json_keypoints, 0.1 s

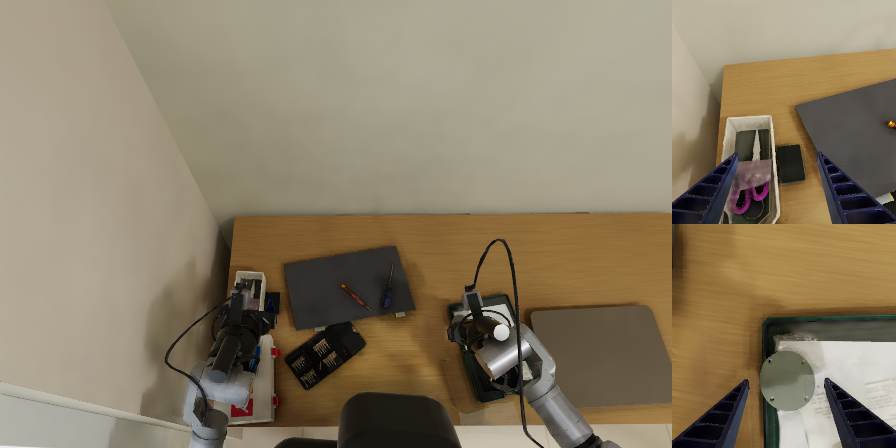R 418 -269 36, 49 13 -86, 26 -97 0, 65. L 414 274 165, 84 -5 -54, -6 -100 0, 70. Camera 62 47 1297, 45 3 -89, 6 -100 0
{"right": {"points": [359.3, -284.6, 140.1, 406.6, -228.1, 36.2, 428.5, -310.6, 36.4]}, "left": {"points": [313.5, 280.8, 230.0, 411.3, 229.4, 165.0, 416.9, 319.4, 164.7]}}

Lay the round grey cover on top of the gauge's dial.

{"right": {"points": [358.4, -284.8, 131.9, 404.8, -227.7, 27.8, 427.1, -311.2, 27.7]}, "left": {"points": [313.6, 281.1, 229.9, 411.5, 229.5, 165.1, 417.2, 319.7, 164.8]}}
